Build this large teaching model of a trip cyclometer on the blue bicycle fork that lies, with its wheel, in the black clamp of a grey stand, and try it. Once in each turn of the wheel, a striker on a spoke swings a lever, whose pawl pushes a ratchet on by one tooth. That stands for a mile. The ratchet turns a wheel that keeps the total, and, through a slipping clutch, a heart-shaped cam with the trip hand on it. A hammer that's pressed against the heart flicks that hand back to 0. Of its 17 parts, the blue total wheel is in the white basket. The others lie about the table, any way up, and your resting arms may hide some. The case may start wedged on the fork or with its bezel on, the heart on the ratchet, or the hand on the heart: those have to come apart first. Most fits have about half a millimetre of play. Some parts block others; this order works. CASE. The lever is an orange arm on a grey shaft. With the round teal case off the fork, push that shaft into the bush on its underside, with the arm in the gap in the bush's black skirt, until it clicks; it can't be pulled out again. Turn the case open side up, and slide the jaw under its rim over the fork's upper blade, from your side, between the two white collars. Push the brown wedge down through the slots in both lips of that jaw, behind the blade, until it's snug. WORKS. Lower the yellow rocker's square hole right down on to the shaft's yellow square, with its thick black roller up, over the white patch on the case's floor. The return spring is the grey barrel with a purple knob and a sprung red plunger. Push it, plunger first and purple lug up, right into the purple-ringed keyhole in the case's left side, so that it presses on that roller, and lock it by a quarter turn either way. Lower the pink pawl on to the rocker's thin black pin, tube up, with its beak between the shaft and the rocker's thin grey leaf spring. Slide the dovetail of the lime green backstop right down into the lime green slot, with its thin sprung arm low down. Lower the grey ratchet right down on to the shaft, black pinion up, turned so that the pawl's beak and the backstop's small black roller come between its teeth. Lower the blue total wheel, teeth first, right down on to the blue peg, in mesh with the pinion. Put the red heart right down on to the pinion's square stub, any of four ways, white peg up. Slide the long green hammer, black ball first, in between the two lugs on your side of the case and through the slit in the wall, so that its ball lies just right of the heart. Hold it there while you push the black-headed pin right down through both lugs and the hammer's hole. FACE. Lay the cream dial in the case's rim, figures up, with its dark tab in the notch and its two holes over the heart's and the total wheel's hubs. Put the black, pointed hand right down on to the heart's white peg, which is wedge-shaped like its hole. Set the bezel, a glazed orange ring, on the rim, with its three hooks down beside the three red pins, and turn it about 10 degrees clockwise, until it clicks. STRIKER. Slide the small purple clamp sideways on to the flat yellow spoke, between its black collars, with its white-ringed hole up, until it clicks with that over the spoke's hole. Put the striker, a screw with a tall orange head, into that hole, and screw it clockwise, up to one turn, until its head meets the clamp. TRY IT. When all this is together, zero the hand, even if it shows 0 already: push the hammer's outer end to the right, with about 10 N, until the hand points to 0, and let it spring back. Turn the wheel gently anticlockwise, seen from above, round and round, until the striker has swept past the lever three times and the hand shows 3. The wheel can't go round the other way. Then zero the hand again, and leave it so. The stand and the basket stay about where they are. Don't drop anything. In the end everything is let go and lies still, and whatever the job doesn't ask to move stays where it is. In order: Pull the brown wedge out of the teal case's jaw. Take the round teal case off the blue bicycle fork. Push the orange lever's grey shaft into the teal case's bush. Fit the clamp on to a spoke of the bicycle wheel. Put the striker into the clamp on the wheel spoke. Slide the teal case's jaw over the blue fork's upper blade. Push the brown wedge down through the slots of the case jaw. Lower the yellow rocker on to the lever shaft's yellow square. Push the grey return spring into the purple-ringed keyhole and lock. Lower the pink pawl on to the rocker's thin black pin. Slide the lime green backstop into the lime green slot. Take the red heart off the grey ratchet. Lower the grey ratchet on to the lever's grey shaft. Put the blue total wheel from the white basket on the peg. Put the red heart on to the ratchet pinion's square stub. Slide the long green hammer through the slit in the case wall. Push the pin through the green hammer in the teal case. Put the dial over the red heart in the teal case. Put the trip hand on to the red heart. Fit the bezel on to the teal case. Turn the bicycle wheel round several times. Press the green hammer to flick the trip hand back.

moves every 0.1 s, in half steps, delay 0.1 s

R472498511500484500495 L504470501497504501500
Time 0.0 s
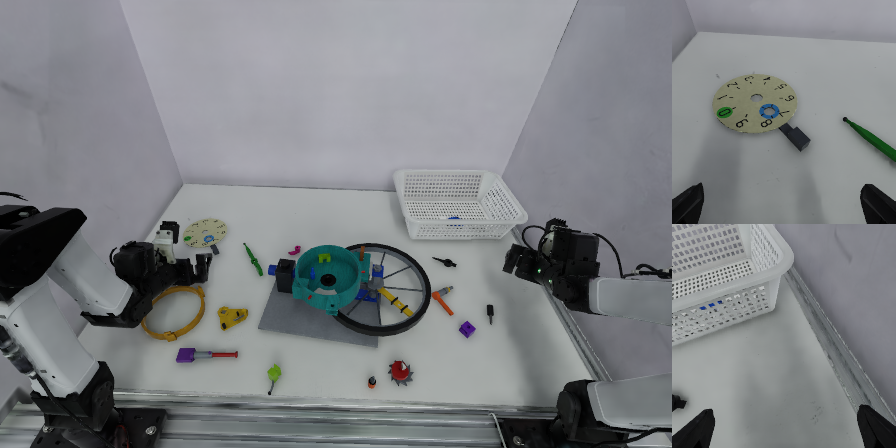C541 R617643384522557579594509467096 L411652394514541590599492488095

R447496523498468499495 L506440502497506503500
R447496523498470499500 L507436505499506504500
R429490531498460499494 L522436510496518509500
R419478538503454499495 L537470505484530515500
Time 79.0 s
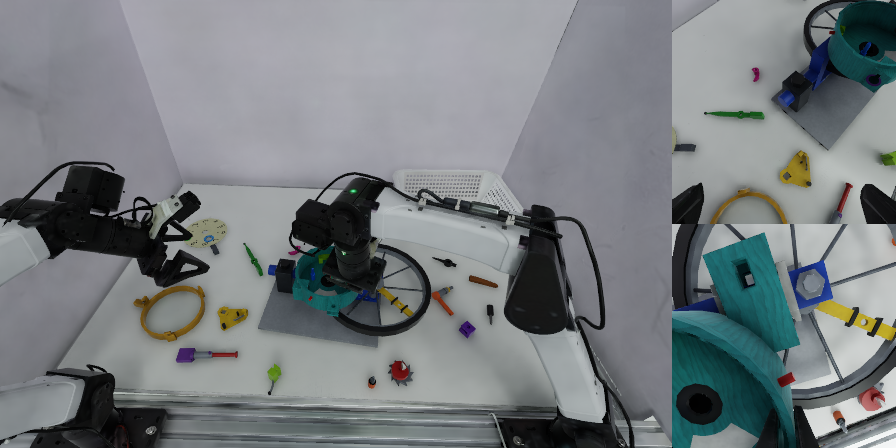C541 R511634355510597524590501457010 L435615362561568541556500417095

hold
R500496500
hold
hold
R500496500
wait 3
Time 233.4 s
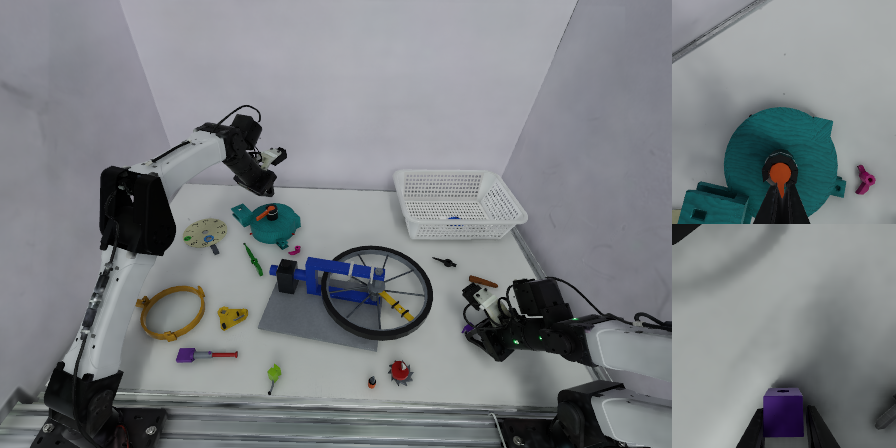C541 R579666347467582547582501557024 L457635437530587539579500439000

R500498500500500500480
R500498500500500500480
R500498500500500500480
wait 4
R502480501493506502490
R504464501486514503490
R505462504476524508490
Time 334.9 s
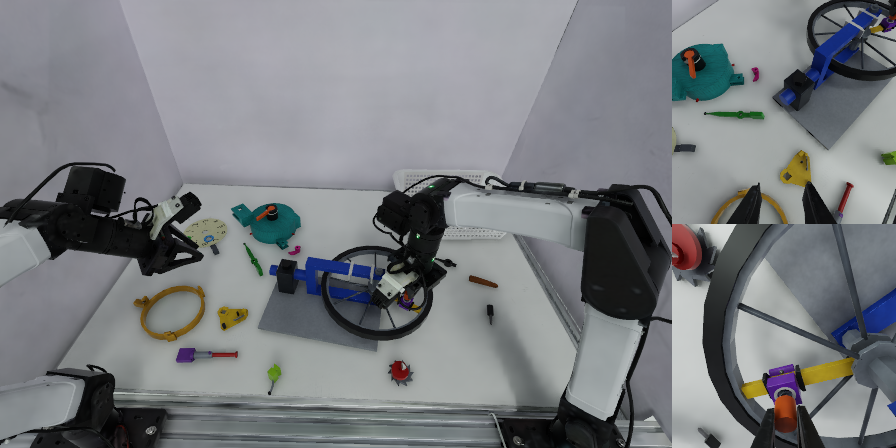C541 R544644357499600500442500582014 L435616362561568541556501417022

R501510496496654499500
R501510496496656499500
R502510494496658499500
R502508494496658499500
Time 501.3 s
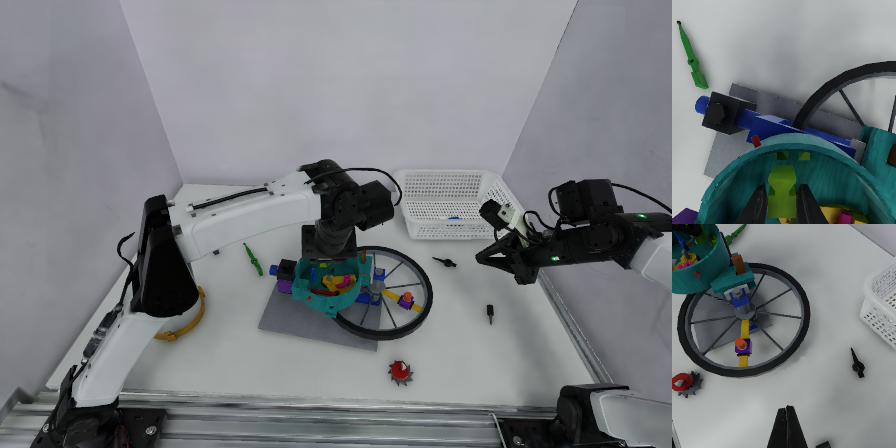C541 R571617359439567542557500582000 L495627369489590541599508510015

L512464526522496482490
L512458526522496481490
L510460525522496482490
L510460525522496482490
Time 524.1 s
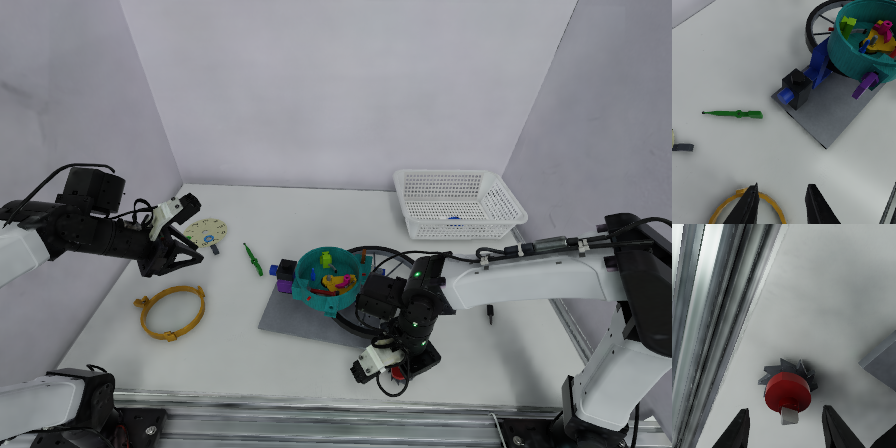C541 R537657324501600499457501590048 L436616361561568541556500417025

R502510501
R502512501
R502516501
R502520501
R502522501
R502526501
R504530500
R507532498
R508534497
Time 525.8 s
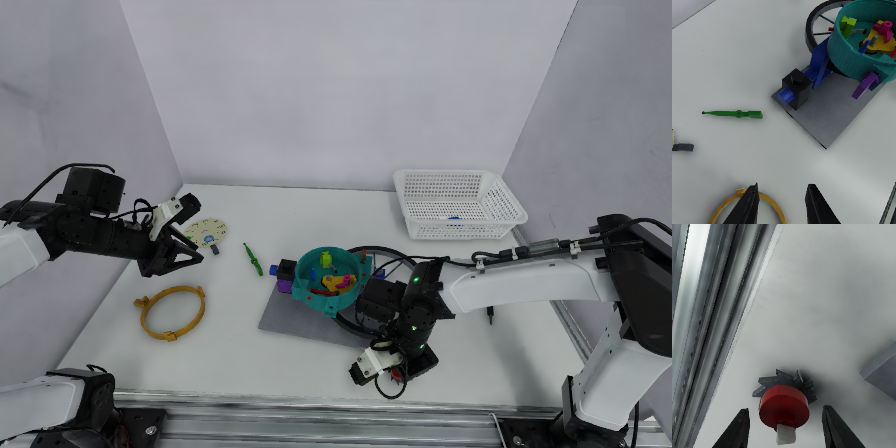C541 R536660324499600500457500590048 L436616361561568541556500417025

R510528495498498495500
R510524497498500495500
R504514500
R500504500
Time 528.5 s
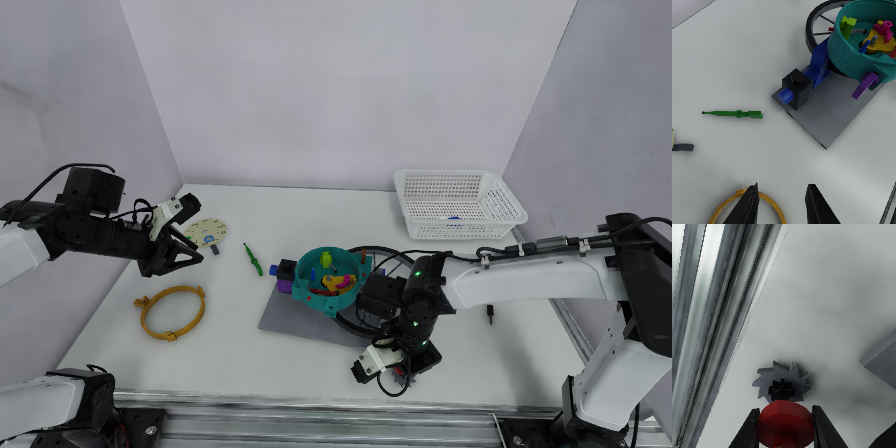C541 R538657324502600499457502590034 L436616361561568541556500417025

R495480502
R492480503
R492482503
R492484503
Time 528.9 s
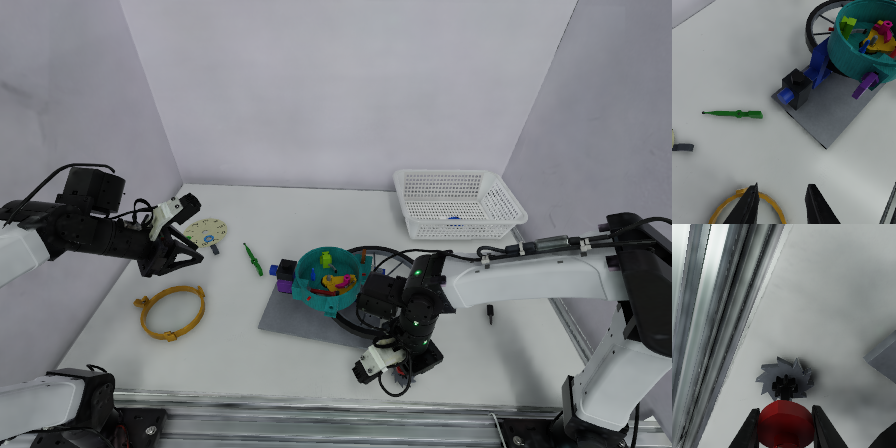C541 R538656323503600498457503590034 L436616361561568541556500417025

R497490501
hold
hold
hold
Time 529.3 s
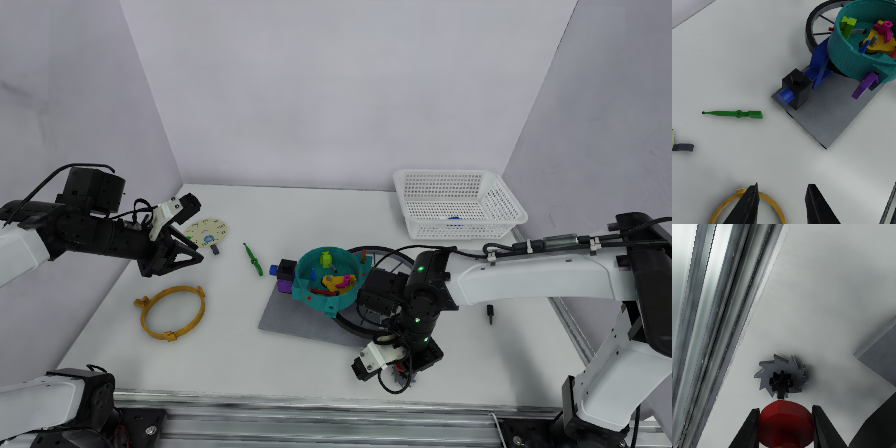C541 R537654324501600499457501590034 L436616361561568541556500417025

hold
R517468513
R534434523
R559428535
R576440535
R577472523498496495490
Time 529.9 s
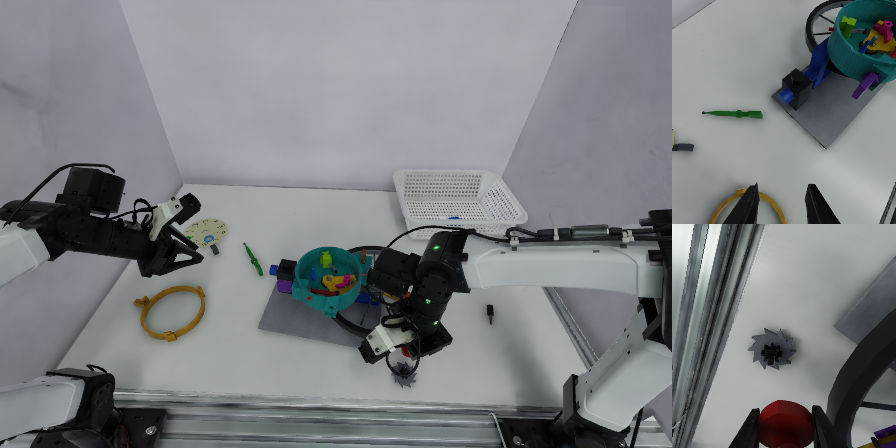C541 R543644330497600501460498592034 L436616361561568541556500417025

R582508514495494492490
R589536508491492490490
R584544504491492490490
R572554508496492494490
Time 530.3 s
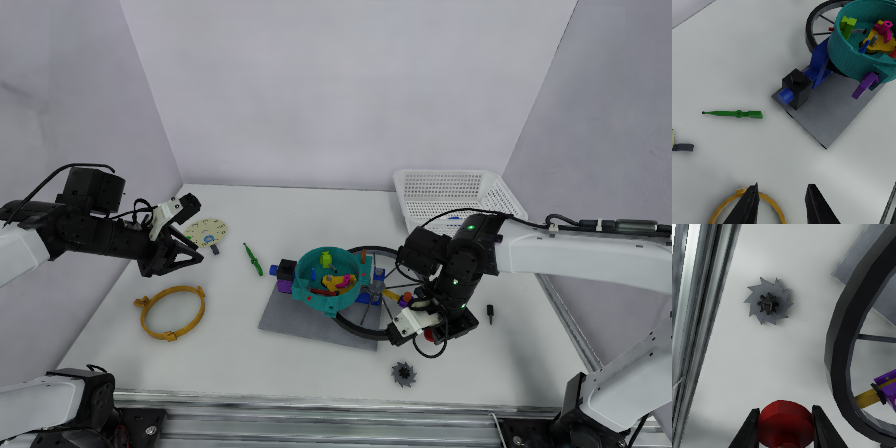C541 R555644333500600499461501592034 L436616361561568541556500417025

R557566509498492499490
R545570506500492500490
R534572506500494500490
R518566509503492503490
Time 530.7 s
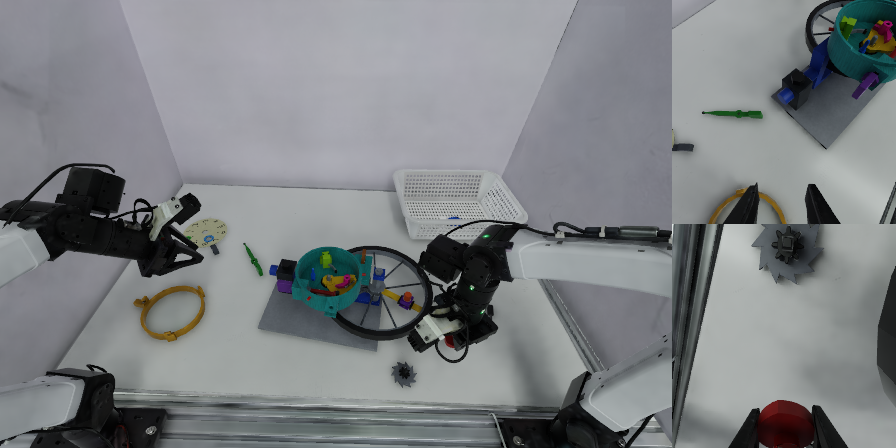C541 R564651334502600497460503592034 L436616361561568541556500417025

R512566507503494503490
R513562505
R509554504
R506550502
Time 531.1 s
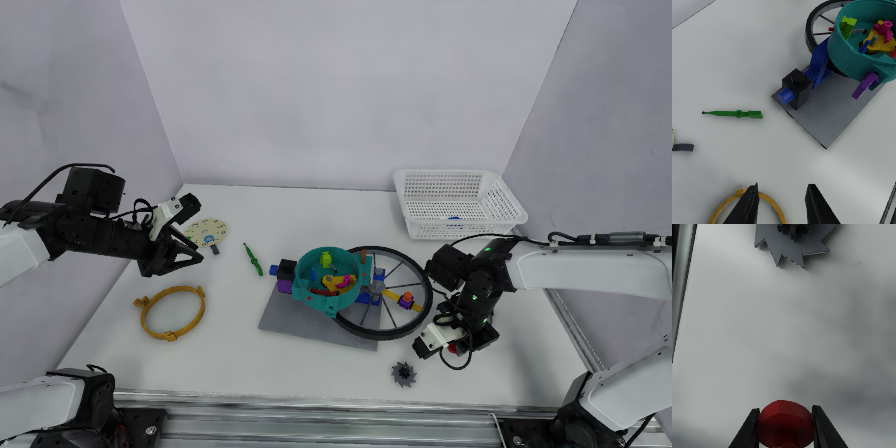C541 R566658335501600499458501591034 L436616361561568541556500417025

R505548498
R506546496
R507546494
R508544495
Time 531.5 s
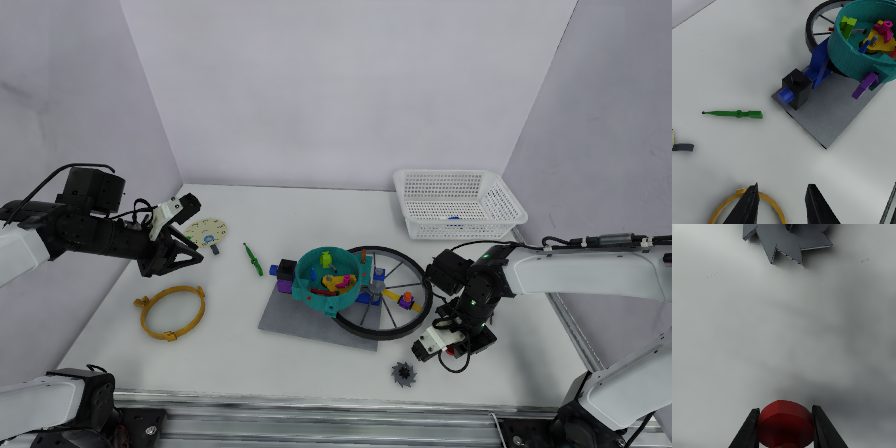C541 R566661335500600500458500591034 L436616361561568541556500417025

R509544493
R509540493
R509534493
R509530493
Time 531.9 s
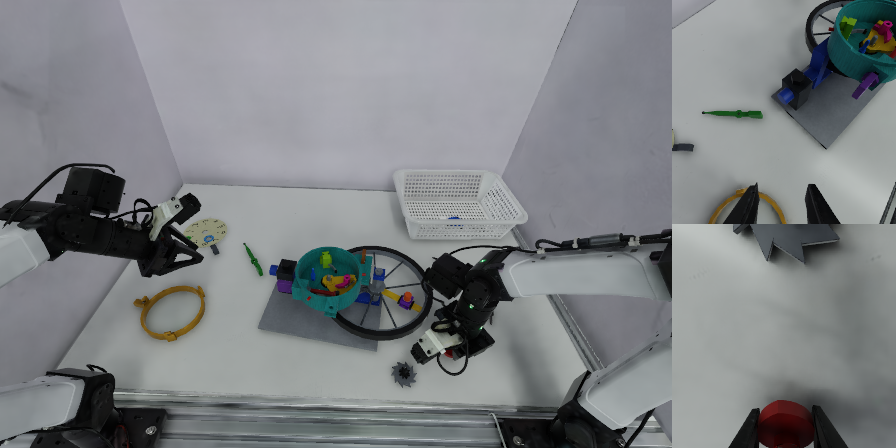C541 R566664336499600500458499591034 L436616361561568541556500417025

R510526491
R511526489495498496490
R511526487495498496490
R511526487495498496490
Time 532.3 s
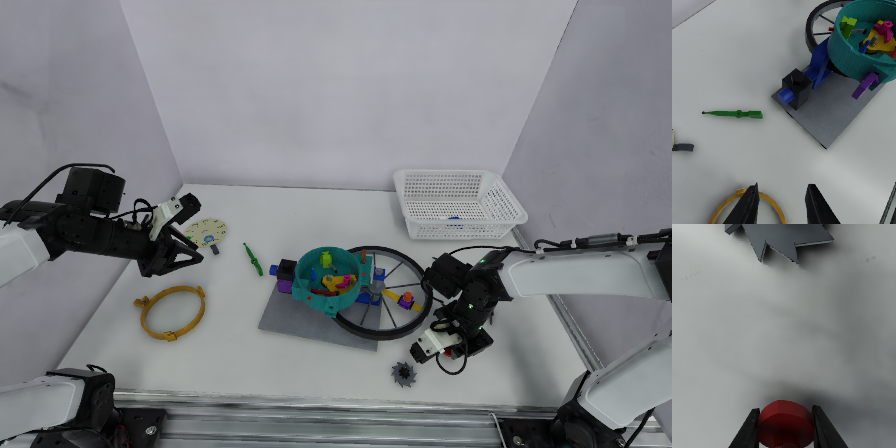C541 R566665336499600501458499591034 L436616361561568541556500417025

R511522489495500496490
R504512495
hold
hold
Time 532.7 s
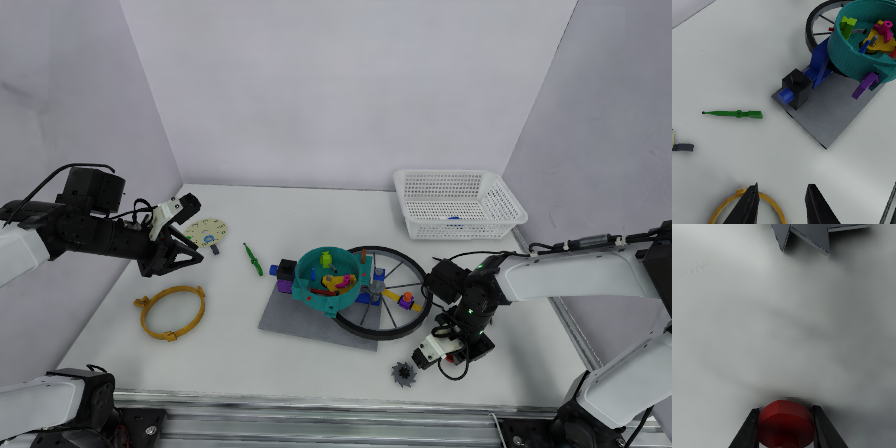C541 R567667334501600499457501590034 L436616361561568541556500417025

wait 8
R501504498498500499514
R501504498498500499514
R501502498498500499514
hold
hold
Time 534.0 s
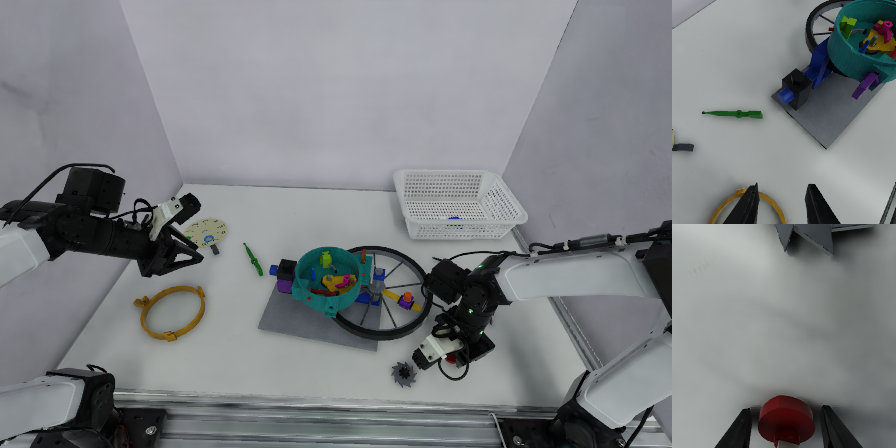C541 R568667334501600498457502590046 L436616361561568541556500417025

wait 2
R500486500
R500468500
R499452502
R499434504
R495438507
R497452503
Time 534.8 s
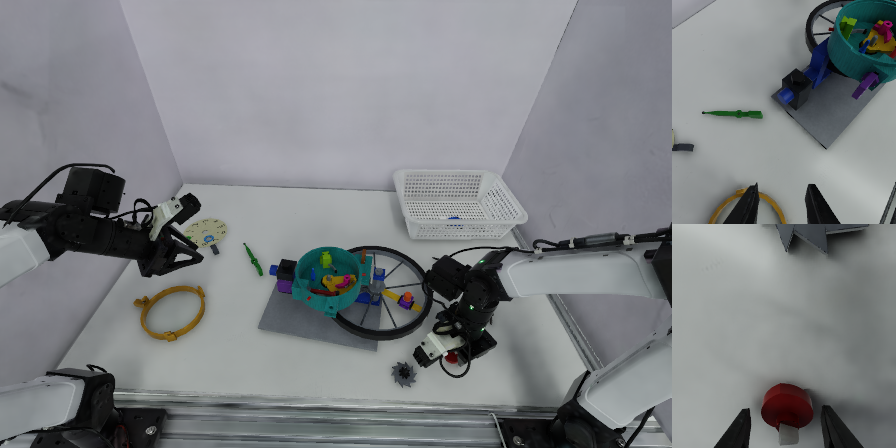C541 R568664335501600498457502590047 L436616361561568541556500417025

R501472496
R501478496
R500478500
R497478501
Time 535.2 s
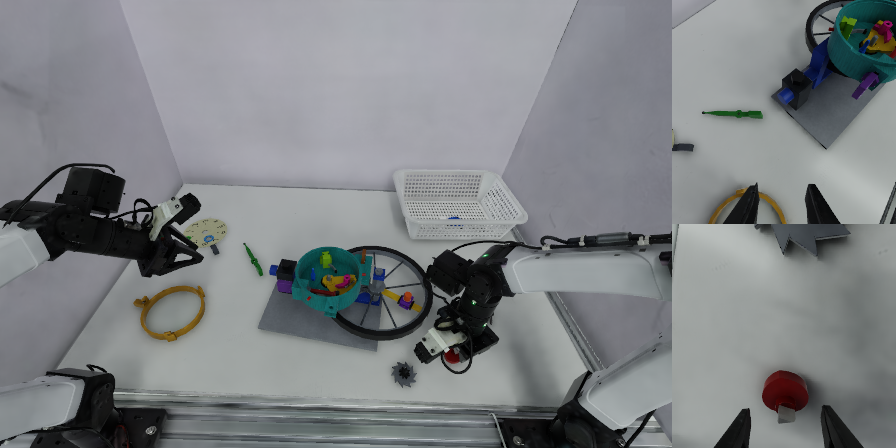C541 R568661334502600498457503590047 L436616361561568541556500417025

R497480503
R497486503
R497492501
hold
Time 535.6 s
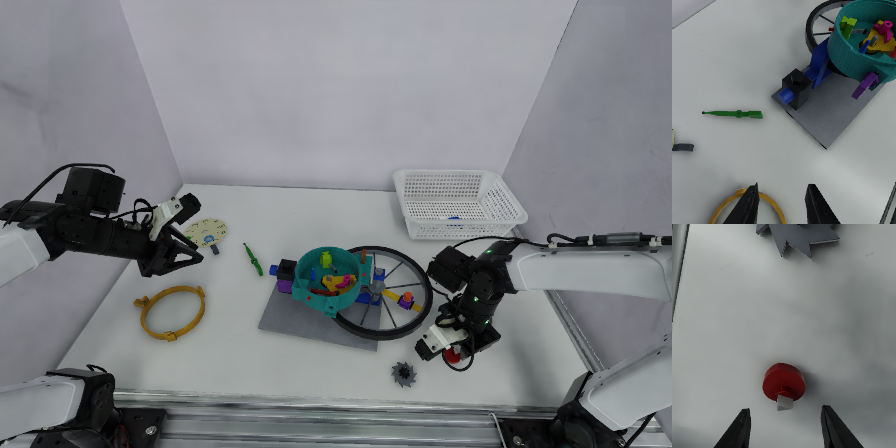C541 R568659335501600498457502590047 L436616361561568541556500417025

hold
hold
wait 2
R476480495503512510494
R456456492504524518494
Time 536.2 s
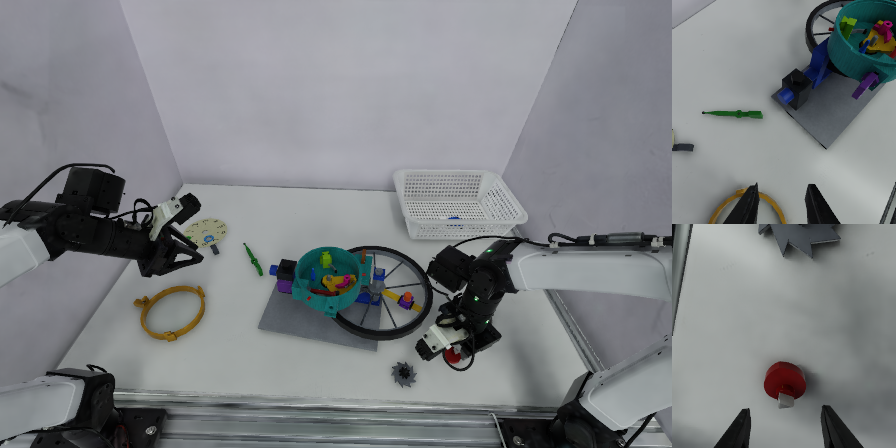C541 R568658335501600498457502590046 L436616361561568541556500417025

R438438483503536527494
R429430473499542530500
R431452461492546531500
R433472456487546529500
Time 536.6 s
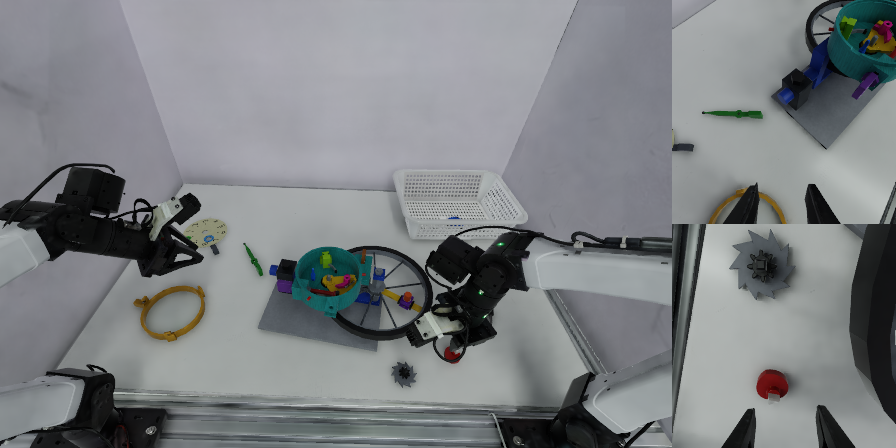C541 R559650334489599503469493595040 L436616361561568541556500417025

R435498456484546530500
R438512460485544529500
R447520469486538527500
R455528477488530521500
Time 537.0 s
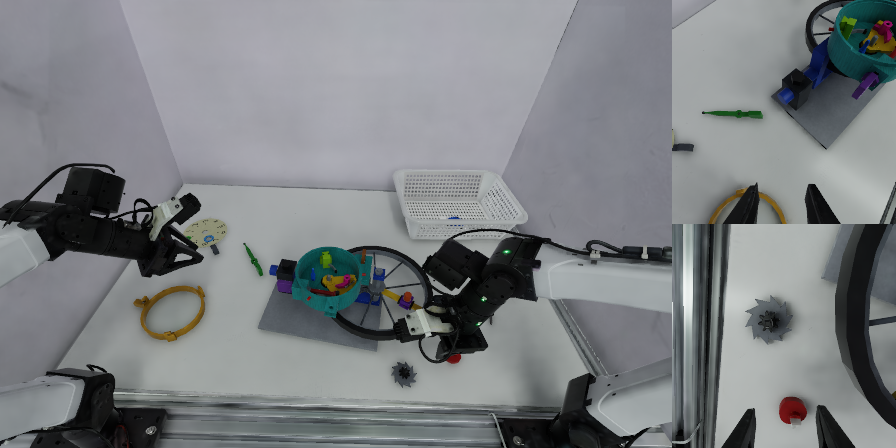C541 R551648328478598501488496599040 L436616361561568541556500417025

R461528485491522518500
R464528488494516515500
R470530489495512513500
R474530490496510511500
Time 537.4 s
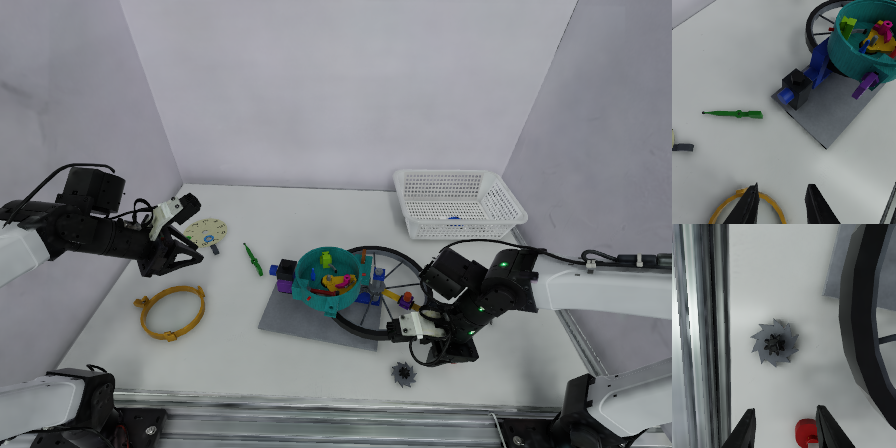C541 R547650326472596501498499600040 L436616361561568541556500417025

R476532489495508509500
R476532489495506507500
R476534489495506507500
R483530489496504505500
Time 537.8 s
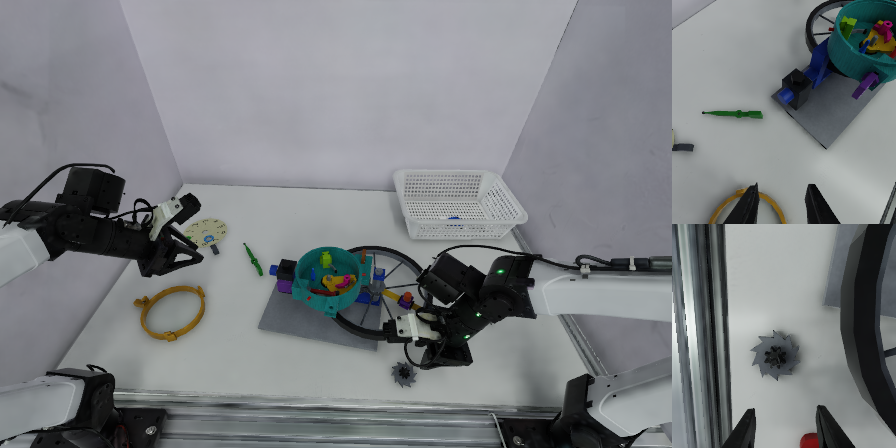C541 R545652325469595501501499600040 L436616361561568541556500417025

R486524491496504505500
R488520491496502505500
R491518490495502502500
R493520489
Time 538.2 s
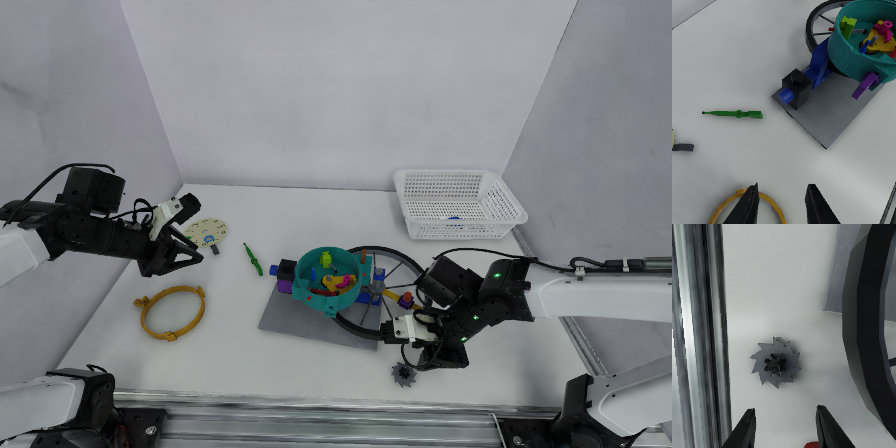C541 R544653325468595502502499600040 L436616361561568541556500417025

R493520489
R495518490
R496510494
R496502499
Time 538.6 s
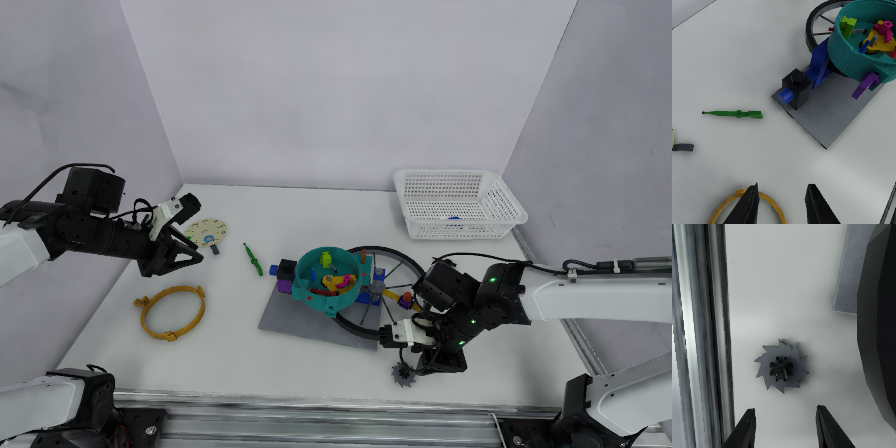C541 R543655324468595500503501600040 L436616361561568541556500417025

hold
hold
hold
hold
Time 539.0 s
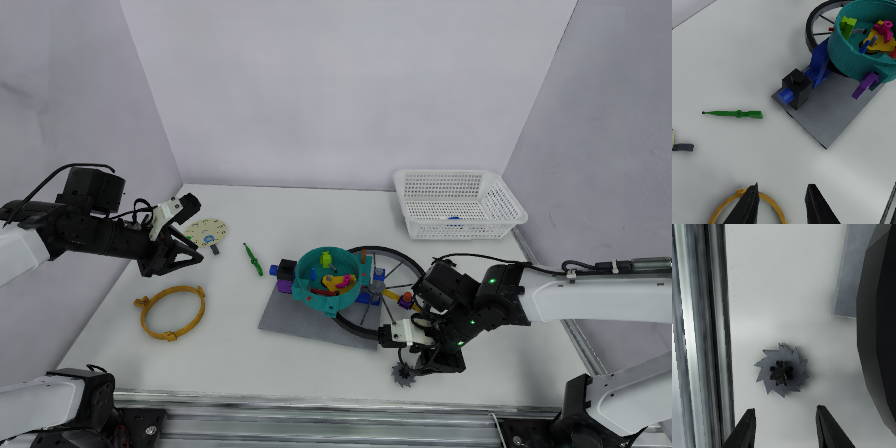C541 R543655324467594500503501600040 L436616361561568541556500417025

R498510499
R493520497
R489530496500498500500
R486532497
R489520502
R487508506
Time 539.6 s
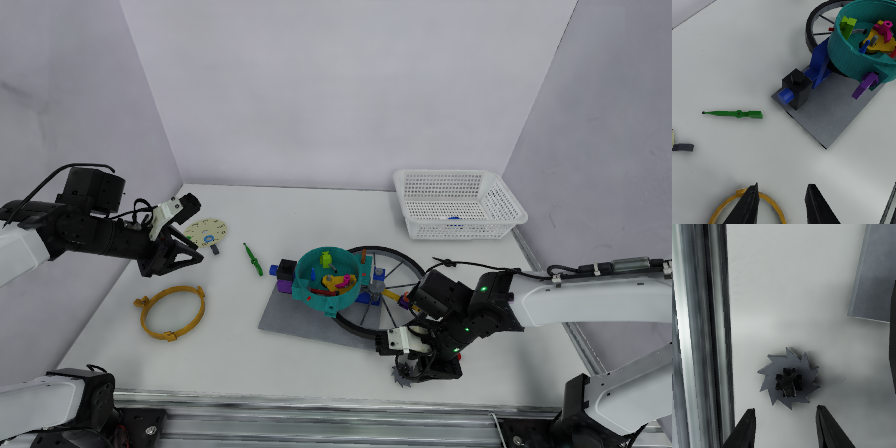C541 R542660323469595498502503600040 L436616361561568541556500417025

R491502507
R493502506
R496504505
R497506503
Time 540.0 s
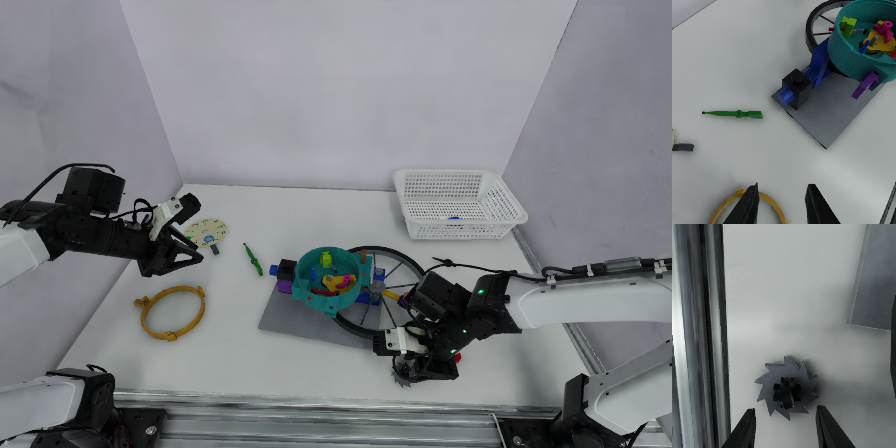C541 R541660323467594499502502600040 L436616361561568541556500417025

R497510503
R497510503
R497512503
R495510502
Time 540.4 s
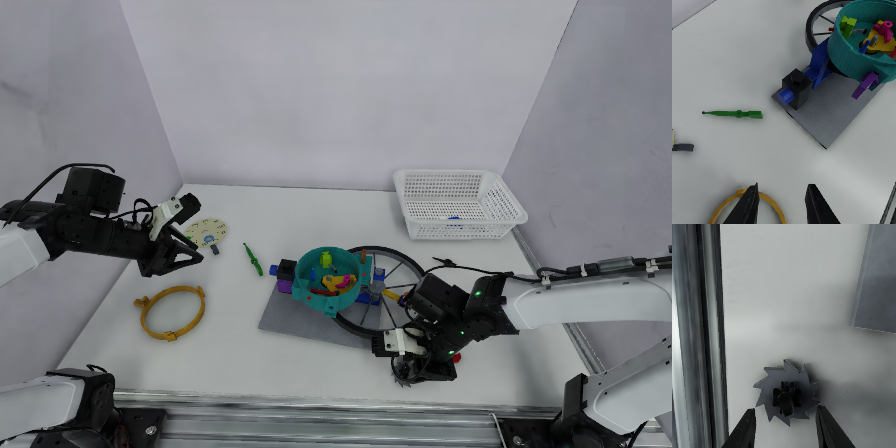C541 R540662323467594499502502600040 L436616361561568541556500417025

R495510502
R495512502
R494512504
R494512504
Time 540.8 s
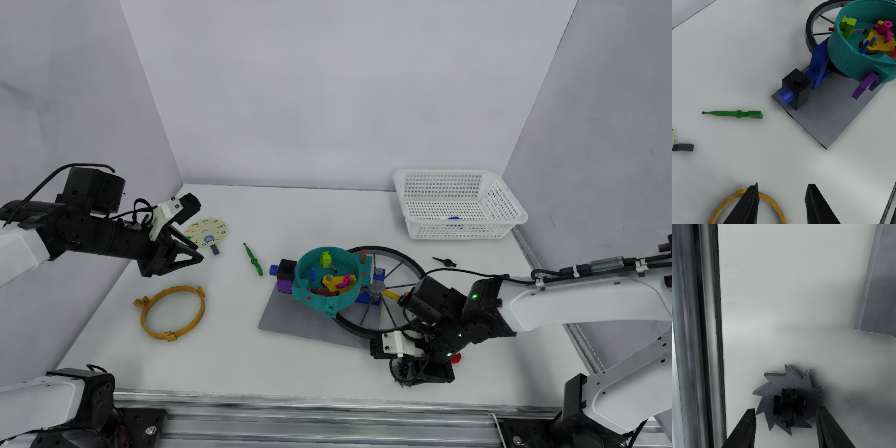C541 R540663323467594498502502600040 L436616361561568541556500417025

R494510504
R496506505
R498504506
R500502506
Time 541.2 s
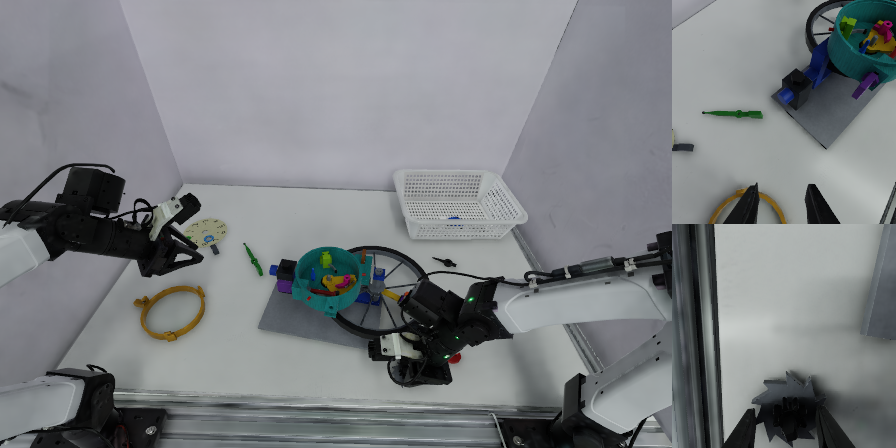C541 R539665323467594498502502600040 L436616361561568541556500417025

R500500504
R500500504
R500500504
R502502505
R500500504
R500500504
R501500503
R500500504
hold
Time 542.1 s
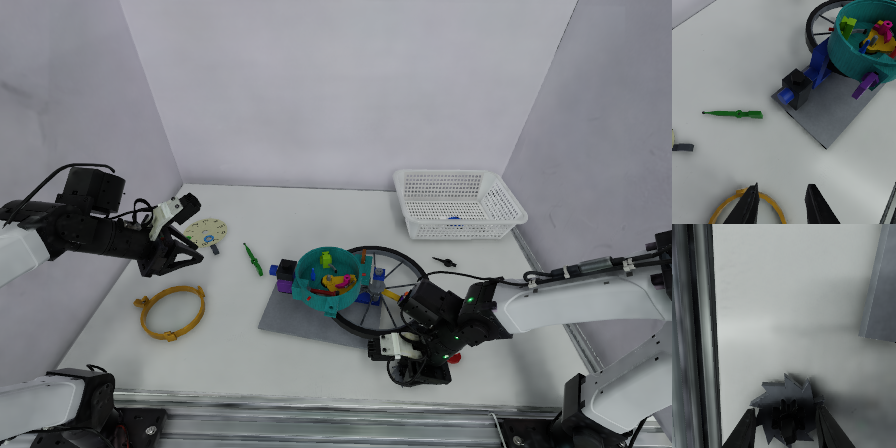C541 R539665323467594499502502600040 L436616361561568541556500417025

hold
R501500503500500500460
R502500501500500500460
R503500499500498500478
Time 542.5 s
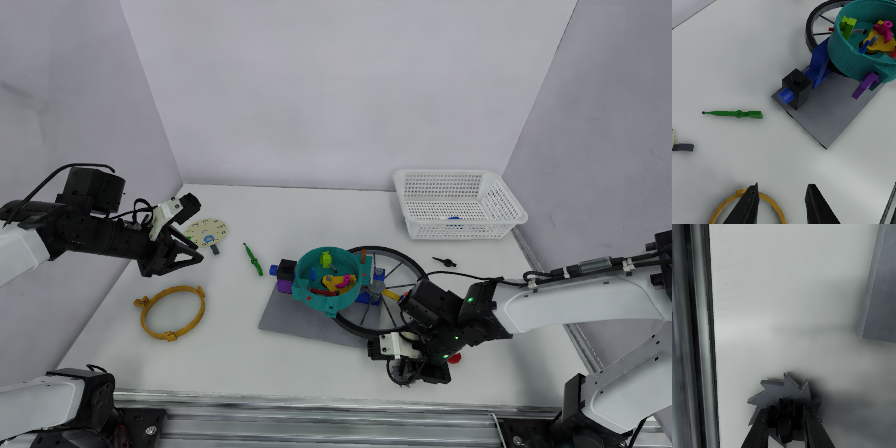C541 R539665323467594500502501600020 L436616361561568541556500417025

R503500499500498500481
R503500499500498500481
R503500499500498500481
hold
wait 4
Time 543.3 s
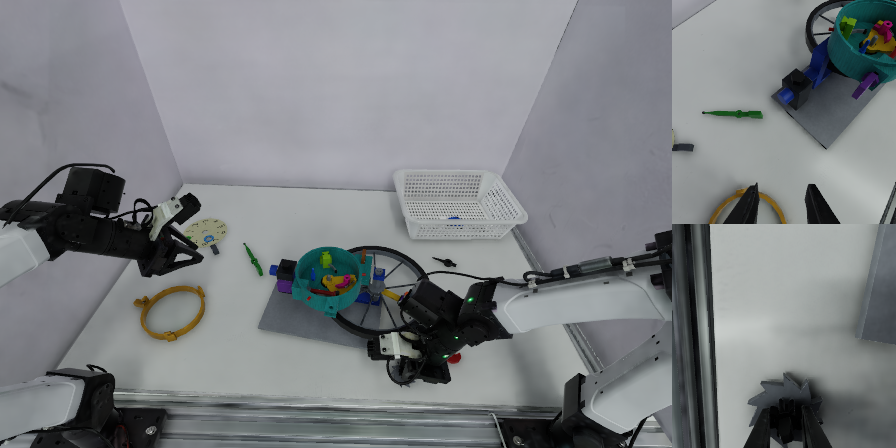C541 R539665323467594500501501600021 L436616361561568541556500417025

hold
hold
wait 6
R500464496
R498430495
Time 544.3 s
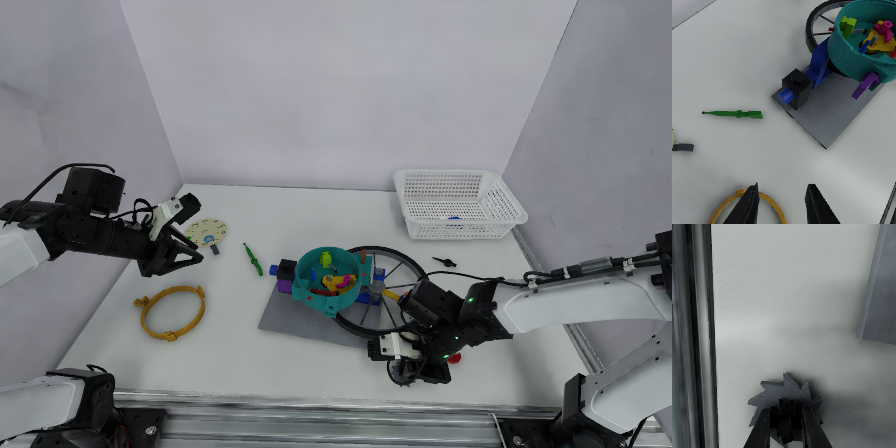C541 R539665323467594500501501600021 L436616361561568541556500417025

R478390490498504499490
R450360490501508503490
R442350478501512503490
R457360467501516498490
